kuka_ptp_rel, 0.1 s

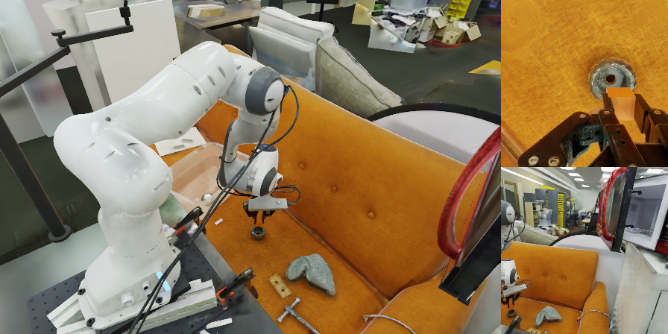R joints 13 70 4 -107 -19 173 -27, 465 175 80, -7 1 -100, -85 52 6, 25. Camera -60 -482 1030, 46 63 -63, 81 -59 0

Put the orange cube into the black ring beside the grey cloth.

PTP_REL {A1 -0.02, A2 1.11, A3 -0.08, A4 0.98, A5 0.00, A6 0.16, A7 -0.12}
GRIP(0.0)
